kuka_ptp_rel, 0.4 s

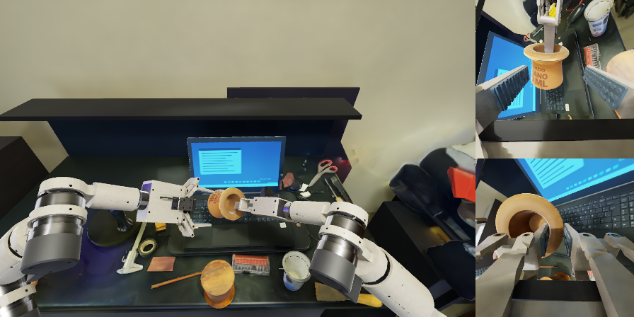R joints 153 -110 40 86 14 -82 -113, 554 -24 198, 58 53 -62, 16 -82 -55, 20. L joints -141 -90 152 -118 -23 84 25, 519 64 236, 41 -64 -66, -82 6 -57, 75. Base. Camera 168 -1 676, 79 -2 -61, -2 -100 0

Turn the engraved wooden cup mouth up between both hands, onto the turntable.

R: PTP_REL {A1 0.48, A2 -1.18, A3 1.81, A4 -0.62, A5 3.87, A6 -3.36, A7 4.09}
R: GRIP(0.4)
L: GRIP(75.5)
